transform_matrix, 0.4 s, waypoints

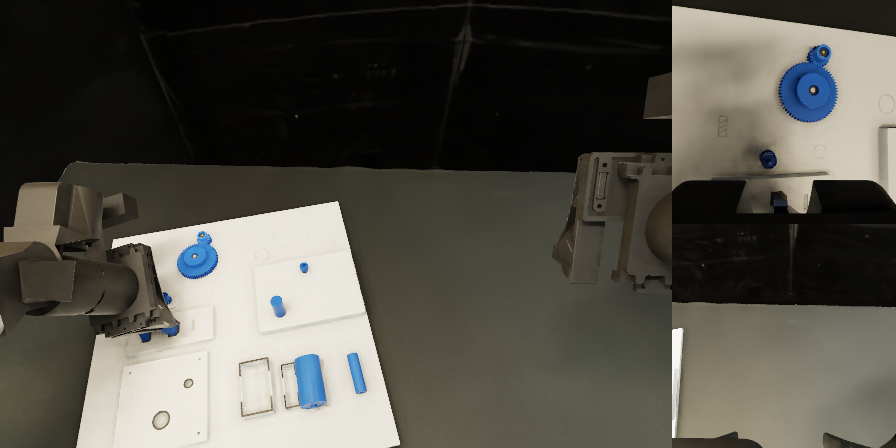R 336 -250 218, 73 -1 -68, -1 -100 0, 73. L 331 237 40, 41 -8 -91, 23 -95 19, 9. Camera 131 -18 539, 59 5 -80, 3 -100 -3
right matrix: 0.680 -0.011 0.733 0.336 -0.006 -1.000 -0.010 -0.250 0.733 0.002 -0.680 0.218; gripper: 0.073
left matrix: 0.881 0.228 0.415 0.331 0.286 -0.955 -0.081 0.237 0.377 0.190 -0.906 0.040; gripper: 0.009

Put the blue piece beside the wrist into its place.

right matrix: 0.681 -0.010 0.732 0.336 -0.006 -1.000 -0.009 -0.250 0.732 0.002 -0.681 0.217
left matrix: 0.872 0.249 0.421 0.333 0.304 -0.950 -0.068 0.244 0.383 0.187 -0.905 0.042; gripper: 0.000
